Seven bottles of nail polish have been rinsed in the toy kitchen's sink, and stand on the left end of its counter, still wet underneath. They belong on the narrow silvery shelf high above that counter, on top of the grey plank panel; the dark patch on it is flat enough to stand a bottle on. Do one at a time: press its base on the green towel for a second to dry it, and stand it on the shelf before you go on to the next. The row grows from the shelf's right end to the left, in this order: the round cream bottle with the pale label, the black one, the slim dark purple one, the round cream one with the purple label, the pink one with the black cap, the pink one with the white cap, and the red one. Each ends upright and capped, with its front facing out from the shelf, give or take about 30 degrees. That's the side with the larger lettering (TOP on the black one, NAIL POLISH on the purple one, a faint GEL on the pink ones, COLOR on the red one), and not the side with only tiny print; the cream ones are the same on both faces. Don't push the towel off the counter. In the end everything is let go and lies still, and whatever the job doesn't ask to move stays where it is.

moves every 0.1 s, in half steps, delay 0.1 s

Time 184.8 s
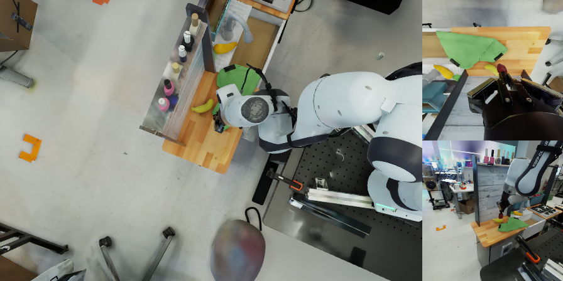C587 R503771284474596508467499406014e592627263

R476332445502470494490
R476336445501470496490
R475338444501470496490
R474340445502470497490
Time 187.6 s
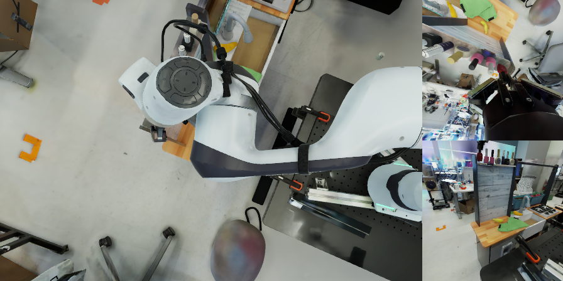C587 R464681271471596500505501400014e602611254

R502492497
R502494497
R504496498
R506498499
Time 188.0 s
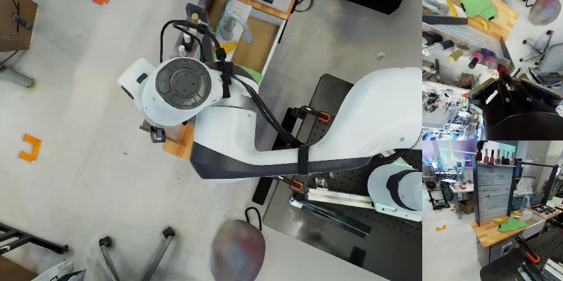C587 R464680271470595500505502400014e602611254

R507498500
R506498502
R504498501
R504498501
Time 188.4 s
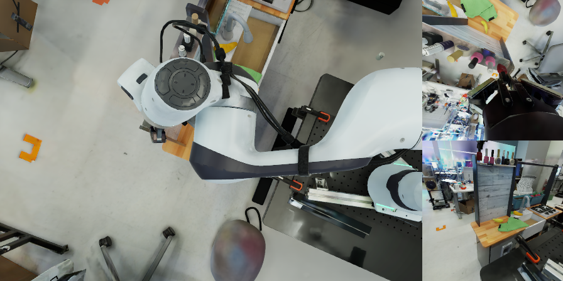C587 R464680271471596500505502400014e602611254

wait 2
R502506501
R500512500
R500518500
R500522500
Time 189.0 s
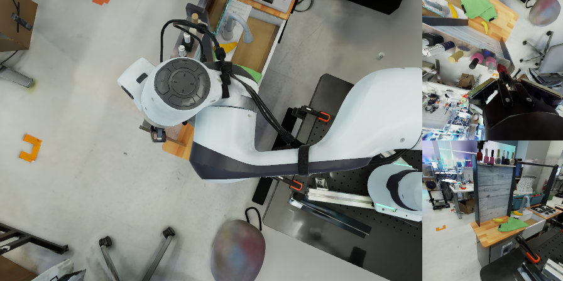C587 R464680271472596501505502400014e602611254

R498524499
R497526498
R495522496
R494518495
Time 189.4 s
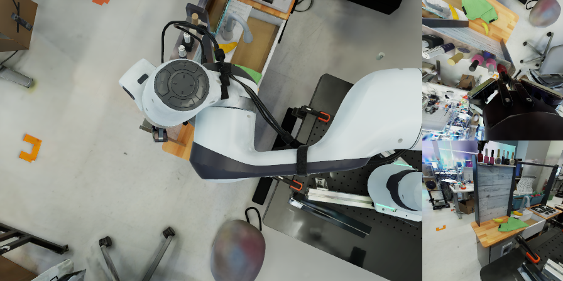C587 R465682271473596501505502400014e602611254

R492514497
R491512498
R491512498
R491512498
R491510498
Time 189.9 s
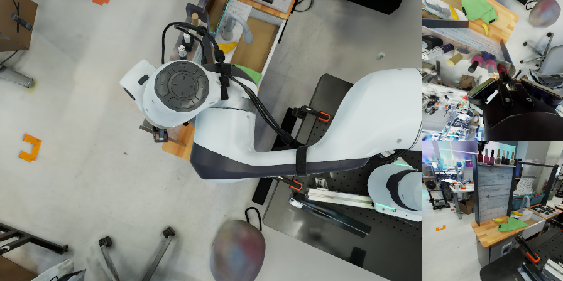C587 R465683271472596501505502400014e602611254

R494510498
R497510498
R500510500
R500510500
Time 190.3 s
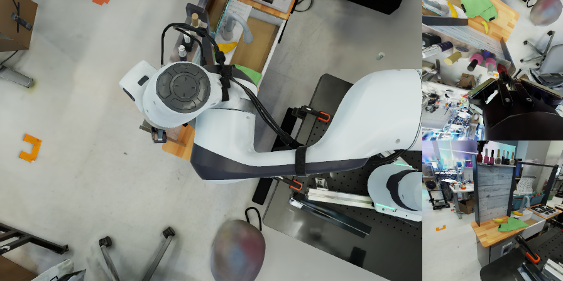C587 R464683271471596501505502400014e602611254

R503510500
R503510500
R503510500498500499515
R503510500500500497515
R503510500500500497515
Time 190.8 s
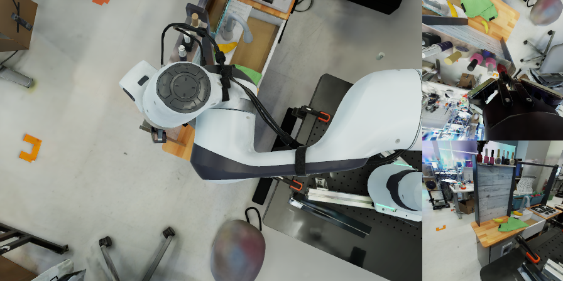C587 R464684271471596501505502400022e601611254

R500502500500500500507
R499492502
R499484502
R500486500
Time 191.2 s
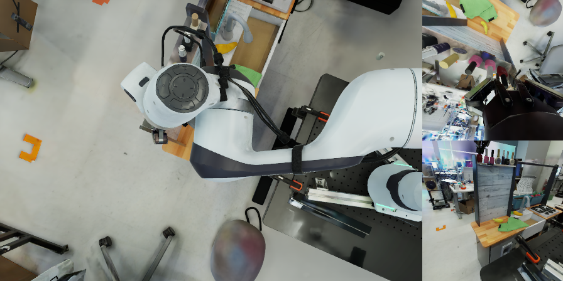C587 R464686271472596500505502400029e601612255

R502486501
R503488500
R503490500
R503494500
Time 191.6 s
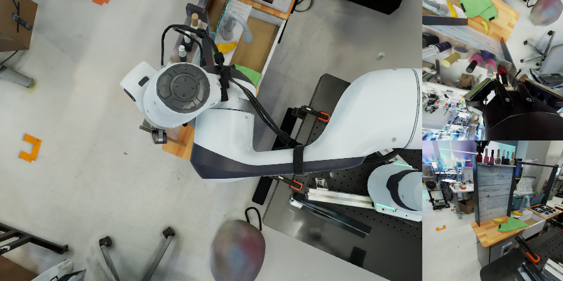C587 R464684271471596501505503400029e601611254

R508482499
R511468498
R523440500
R533416500
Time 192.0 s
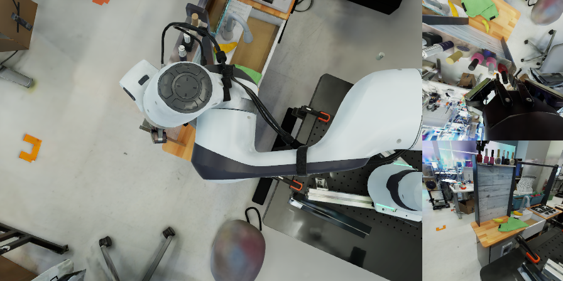C587 R464680272470595502504504400029e603609253

R545406504
R552406507495498496500
R553420510496494495500
R548436509496492495500
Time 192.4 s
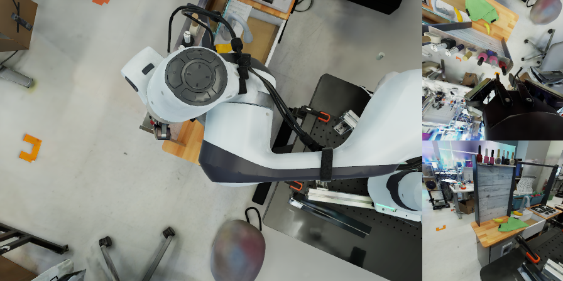C587 R470666274470595503502504400029e607605251

R538456506495492496500
R528470499495492496500
R518486496496492499500
R513496492496492499500
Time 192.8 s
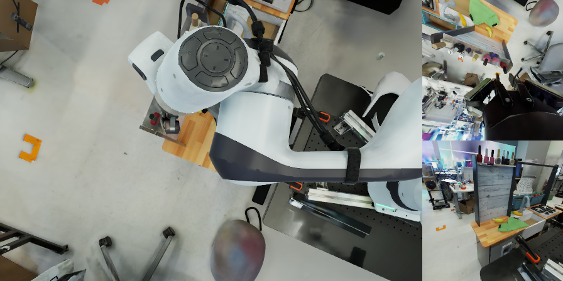C587 R474660276471596504502504400029e611603249

R509502492494492498500
R509504492495492496500
R509504492497492498500
R509504492497492498500
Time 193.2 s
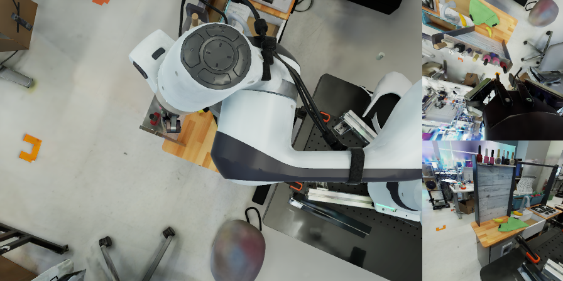C587 R474659275471596503502504400029e611602249

R508502493497494498500
R506502495
R504500498
hold
